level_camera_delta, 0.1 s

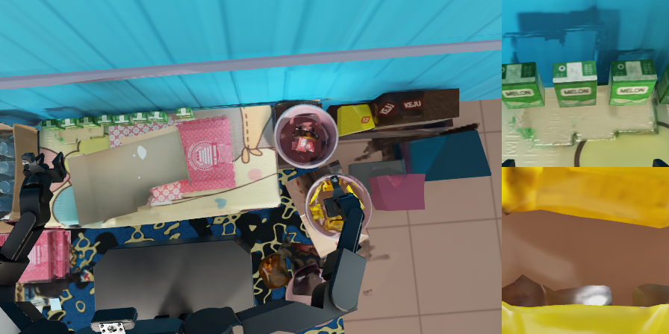R 313 1358 -22, 0 100 0, 97 0 26, 59. L -666 1176 141, -6 57 82, 100 1 7, 59. Camera 1377, -1 100 9, 100 1 0

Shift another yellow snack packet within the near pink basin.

R501497503500500500498 L500500500500500500501
